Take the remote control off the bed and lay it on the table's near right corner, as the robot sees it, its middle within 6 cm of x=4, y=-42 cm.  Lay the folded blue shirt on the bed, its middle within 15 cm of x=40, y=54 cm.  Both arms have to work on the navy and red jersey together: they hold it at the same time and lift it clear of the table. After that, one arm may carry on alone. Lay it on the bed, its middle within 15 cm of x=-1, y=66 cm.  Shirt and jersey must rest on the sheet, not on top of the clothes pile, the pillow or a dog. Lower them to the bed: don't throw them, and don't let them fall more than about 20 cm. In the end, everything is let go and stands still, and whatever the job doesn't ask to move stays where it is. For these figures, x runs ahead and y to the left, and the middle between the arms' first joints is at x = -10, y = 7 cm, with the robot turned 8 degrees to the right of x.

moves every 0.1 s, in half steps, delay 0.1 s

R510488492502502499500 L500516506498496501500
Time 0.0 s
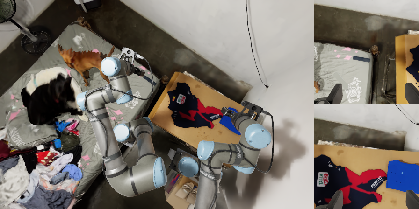C577 R601707286520587545590501457088 L468713353520589541589500455087

R518474482503506497500 L501532513497492499500
R537448465507512495500 L505568526493484499500
R550430453508514492500 L507588536492478497500
R567408437511518491500 L509618548488470498500
R574398428513520490500 L509630553488466496500
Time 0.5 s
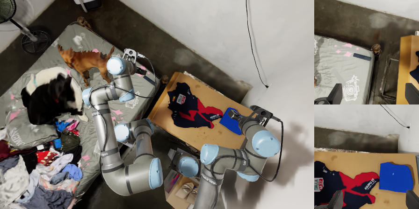C577 R609698280526585546587500451088 L469725358517590539594498466087

R580390421515524489500 L511642556486464497500
R579390424515524489500 L510642554486466497500
R578392426512524488500 L511642556486466497500
R578394426513522490500 L510642554486464497500
R570404434511520491500 L511642556486464497500
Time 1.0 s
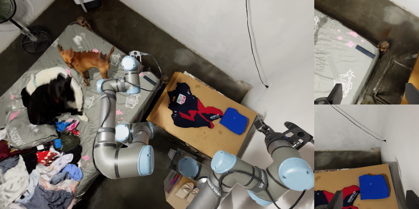C577 R628671261543576549576499434088 L471760372508594532600493496087

R560416442510518492500 L510642554486464497500
R542442461506512493500 L510642554485464495500
R530458472505508496500 L512642554485462495500
R514482488 L512642554486460497500
R507490495 L511642556486460497500
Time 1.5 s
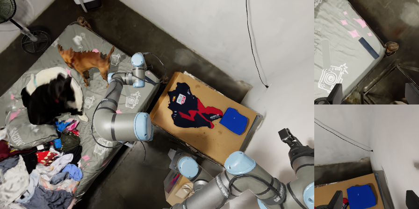C577 R637658252551571548569500428088 L473789383503597524597491524087

L511642556486460497495
L512642556485462495495
L514642555486466497494
L512642556488470498500
L514642555488472498500
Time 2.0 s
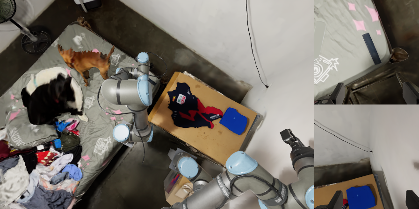C577 R638658251551571548569500428088 L476825397499599512584494554082

L513642553488470498500
L515644550488468496500
L514644548488466496500
L513648540488470496500
L512648534488472498500
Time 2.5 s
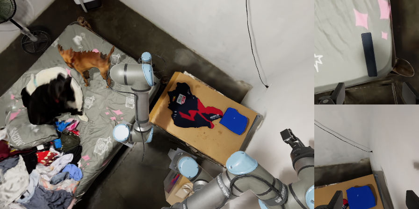C577 R638658251551571548569500428088 L479854408499600504569498572081

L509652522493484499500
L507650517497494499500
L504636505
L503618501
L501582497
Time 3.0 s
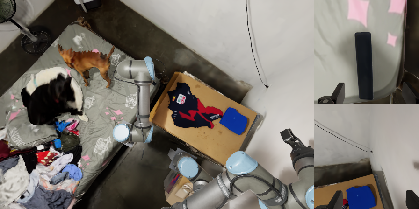C577 R638658251551571548569500428088 L480887413500600500562500578081

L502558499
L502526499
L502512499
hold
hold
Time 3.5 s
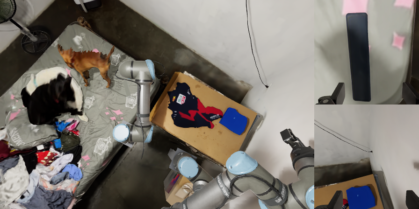C577 R638658251551571548569500428088 L480896413500600500562500578081

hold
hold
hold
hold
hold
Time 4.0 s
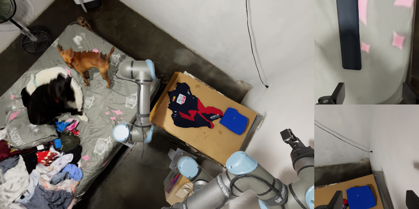C577 R638658251551571548569500428088 L480896413500600500562500578081

hold
L483502505
L467502509500498500500
L430502520
L410500529500496500500
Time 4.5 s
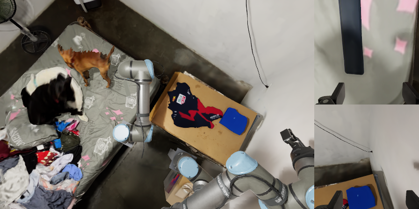C577 R638658251551571548569500428088 L475896414500600500562500579081

L395502533500496500500
L400502531500494500500
L423502524
L444500517
L473500507
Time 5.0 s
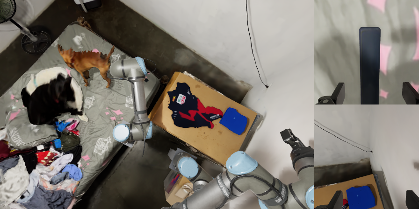C577 R638658251551571548569500428088 L457897420500600500560500580081

L486500504
hold
hold
L501518497501500502491
L504536494501502502491
L506550493500502500489
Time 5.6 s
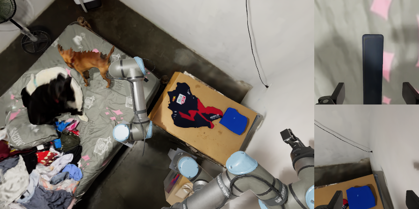C577 R638658251551571548569500428088 L455898420500600500560500580077

L503550497
L502544499
L501538502
L499522503500500500460
L499510503500500500460
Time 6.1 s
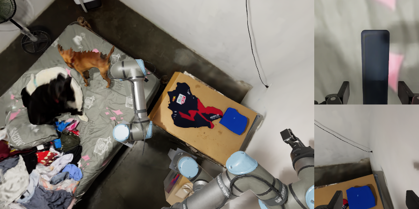C577 R638658251551571548569500428088 L455908419500600500560500580070

L500500500500500500460
L500500500500500500460
L500500500500500500460
L500500500500500500463
L500500500500500500463
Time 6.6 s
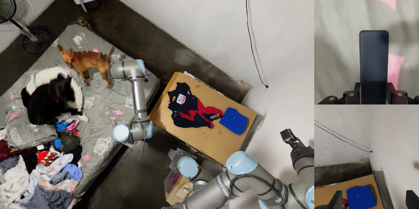C577 R638658251551571548569500428088 L455909419500600500560500580036

L500500500500500500463
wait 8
L500484500
L500466500
L499430498
L499406498
L504378488503506501490
L504364479503514501490
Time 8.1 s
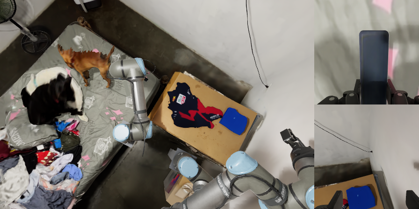C577 R638658251551571548569500428088 L456897418500600499561500580036

L508354466500522500490
L509356459500524500490
L511360454500526500490
L512362452503526501490
L511378459500524500490
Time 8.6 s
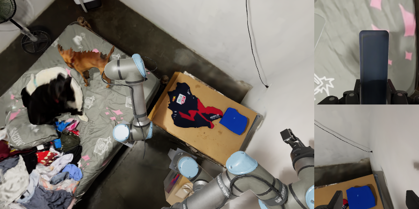C577 R638658251551571548569500428088 L457866409500600499573500568036

L509394464500520500490
L505426476500514500490
L504446483503508501490
L501474493
L501488497
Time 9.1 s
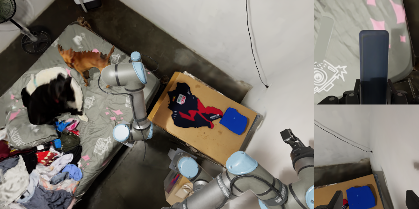C577 R638658251551571548569500428088 L459847402500600500581500559036

hold
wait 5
L503482497500504500490
L504468490500508500490
L510436476500514500490
L513418469500518500490
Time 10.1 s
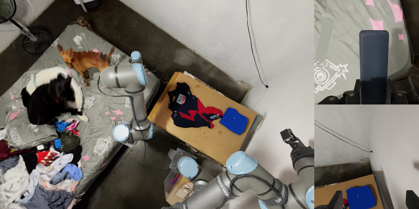C577 R638658251551571548569500428088 L460841400500600500584500555036

L520388459500524500490
L523376456500526500490
L525366451500530500490
L526366448500530500490
L535372440500532500490
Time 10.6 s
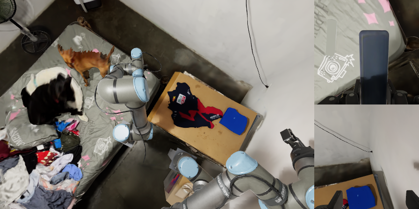C577 R638658251551571548569500428088 L465813390500600500593500536036

L547378435500532500490
L563396424500538500490
L574408417500540500490
L588432409500546500490
L596448408498548501490
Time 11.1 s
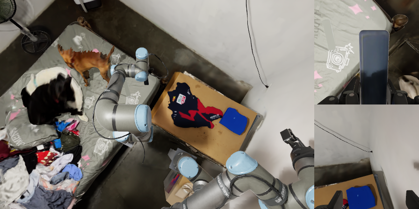C577 R638658251551571548569500428088 L478791374500600501599500510036

L605472404498548501490
L610484404500546500490
L611494404500544500490
L612496405500544500490
L612500405498544501490
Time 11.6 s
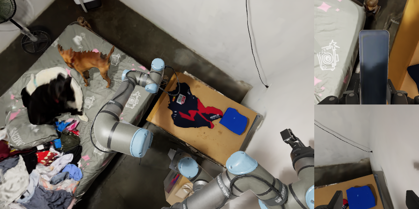C577 R638658251551571548569500428088 L505785351500600500595500470036

L612500405500544500490
L612500405500544500490
L612498405500544500490
L610500406498544501490
L610500404498544501490
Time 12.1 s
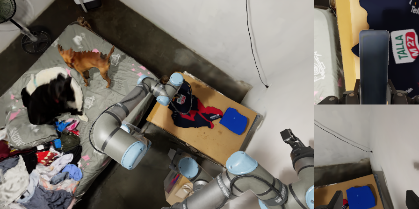C577 R638658251551571548569500428088 L528785331500600500581500441036

L610502404500544500490
L611502402500546500490
L608504401500546500490
L605504400498546501490
L602506397500546500490
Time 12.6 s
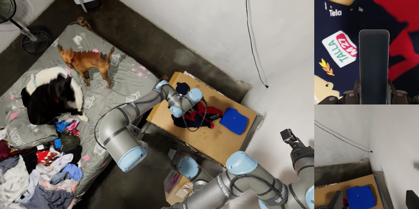C577 R638658251551571548569500428088 L553785308500600500555500416036

L604506396500544500490
L603508394500544500490
L601508395498542501490
L598510392498542501490
L597510390500542500490
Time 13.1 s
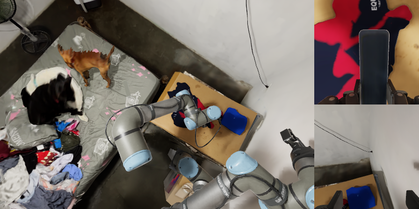C577 R638658251551571548569500428088 L577786284500600500522500403036

L594510389500544500490
L592512388501546502490
L591514386499546503490
L592514383501546502490
L591514386500544500490
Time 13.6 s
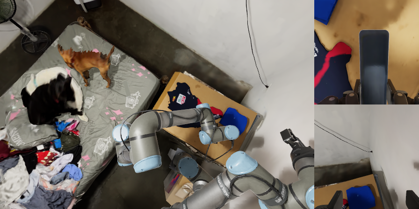C577 R638658251551571548569500428088 L598788258500600500487500401036

L591514386500544500490
L583530394498548501490
L579542398499550503490
L556566427501532502490
L540576451500512500490
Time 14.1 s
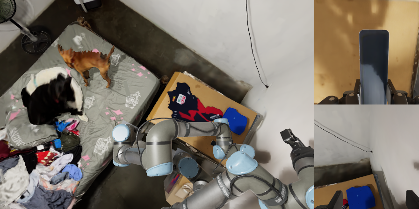C577 R638658251551571548569500428088 L619795232500600500449500414036

L516570480
L507552491
L499528498
L499516498
L499506498
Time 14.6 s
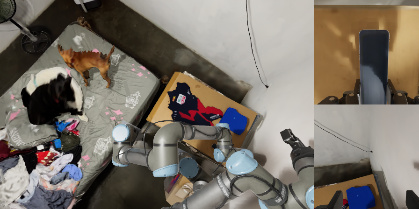C577 R638658251551571548569500428088 L621804229501600500450500414036

L500504500
L500504500
L500504500
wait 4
L500508500
L500516500
L500522500
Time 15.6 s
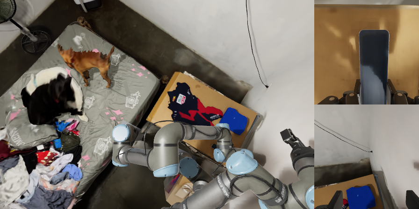C577 R638658251551571548569500428088 L621806229500600500450500414036

L497524499
L499524498
L500522500
L500514500
L497506499
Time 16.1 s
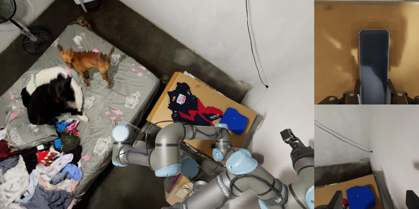C577 R638658251551571548569500428088 L622810229500600500450500414036

L499500498501502502520
L499500498500502500521
L500500500500500500521
L498500501500500500516
L501496502
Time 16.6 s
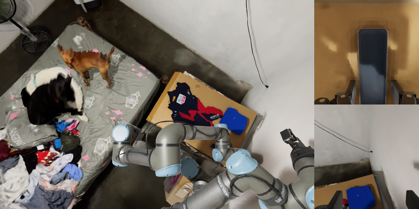C577 R638658251551571548569500428088 L621811229500600500450500414057

L501496502
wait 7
L500500500
hold
hold
hold
hold
L500484500
L500470500
L503438501
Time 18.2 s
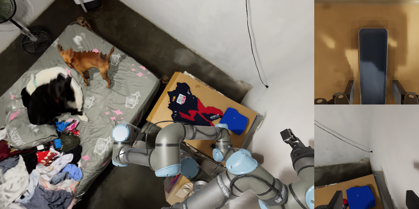C577 R638658251551571548569500428088 L621809229499600500449500414057

L503418503
L511408521
L517414541
L530436576500502500500
L539456599500504500500
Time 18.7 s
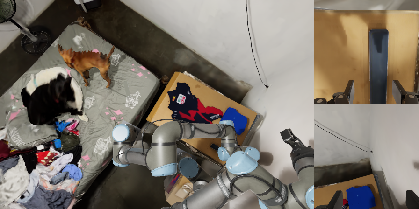C577 R638658251551571548569500428088 L623792234499600500449500414057

L548478619500506500500
L550490624
L549504623500506500494
L547516617500506500494
L533542590500504500494
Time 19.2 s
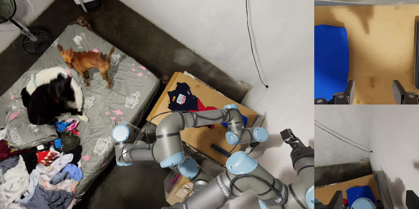C577 R638658251551571548569500428088 L634787261500600500446500416054

L524556568
L513556536
L507546523
L503526507
L500516504
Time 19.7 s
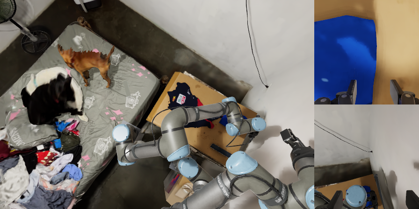C577 R638658251551571548569500428088 L639795273501600500445500417051

L499508498
L499508498
L499506498
hold
hold
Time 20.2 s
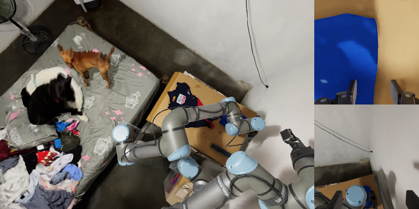C577 R638658251551571548569500428088 L639797273500600500445500417051

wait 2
L499514498500502500500
L498530496500506500500
L498538494500506500500
L500536496
L501530497
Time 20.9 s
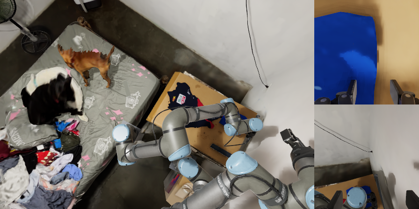C577 R638658251551571548569500428088 L638803273500600500443500418051

L500528500
L500516500500502500460
L500508500500502500460
L500502500501502502460
L500500500500500500464
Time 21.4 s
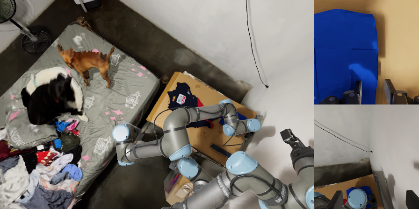C577 R638658251551571548569500428088 L639806273500600500442500419021

L499500498500500500479
L500498500500500500481
L500494500500500500481
L501496502500500500481
hold
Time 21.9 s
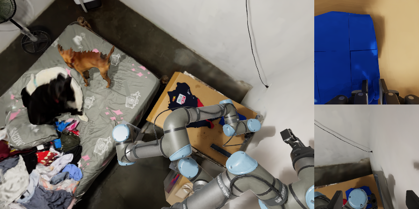C577 R638658251551571548569500428088 L638806272500600500442500419018

hold
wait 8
L500484500
L501470502
L500440506
L502422510500500500483
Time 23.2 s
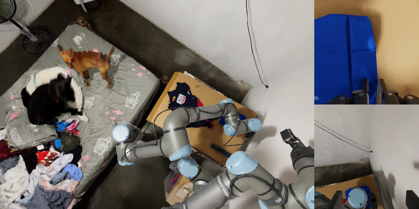C577 R638658251551571548569500428088 L638803273500600500442500419017

L498392516500498500484
L494378522500498500484
L483368531500492500490
L478370535500488500490
L469374539500486500490
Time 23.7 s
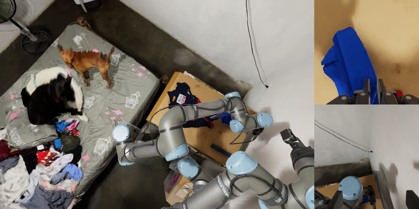C577 R638658251551571548569500428088 L636775279499600500446499416013

L468378542499486498490
L470396537499488498490
L476410532502490499490
L482438520502494499490
L487456516500494500490
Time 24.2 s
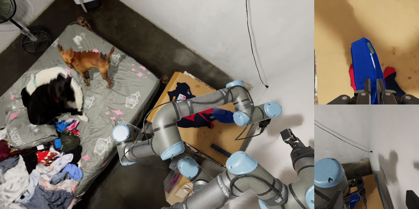C577 R638658251551571548569500428088 L630754286500600500452500412013

L494480507
L499492503
hold
hold
hold
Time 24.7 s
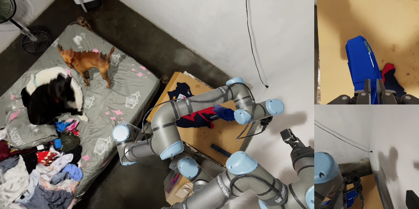C577 R638658251551571548569500428088 L629749288500600500454500411012

hold
hold
hold
hold
hold
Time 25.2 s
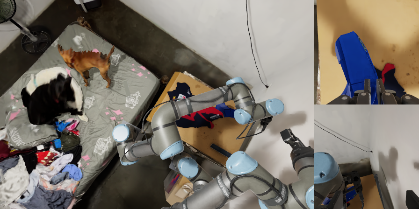C577 R638658251551571548569500428088 L629750288500600500454500411012

hold
hold
hold
hold
hold
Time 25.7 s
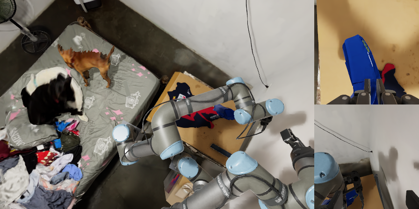C577 R638658251551571548569500428088 L629750288500600500454500411012

hold
hold
hold
hold
hold
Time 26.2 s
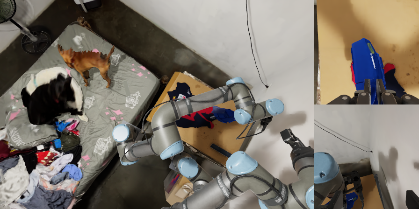C577 R638658251551571548569500428088 L629750288500600500454500411012

hold
hold
hold
hold
hold
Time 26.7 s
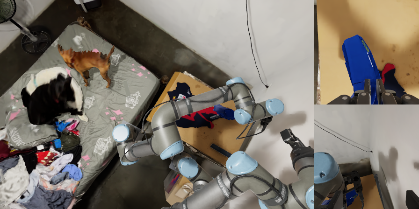C577 R638658251551571548569500428088 L629750288500600500454500411012

hold
hold
hold
hold
hold
